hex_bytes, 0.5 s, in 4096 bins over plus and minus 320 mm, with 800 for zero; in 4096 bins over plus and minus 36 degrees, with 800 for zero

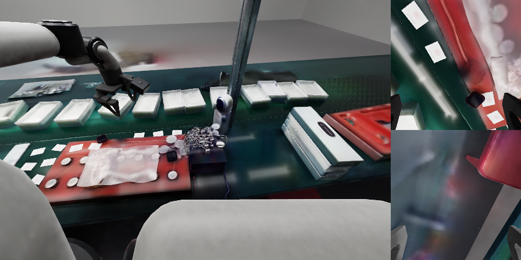R 619 302 49, 0 100 0, -42 0 91, 88. L -247 305 420, 0 100 0, -30 0 -95, 89. Base. Camera 519, -1 72 70, 100 1 0

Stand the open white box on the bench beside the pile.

800800800800800800001800800800800800800025856880800
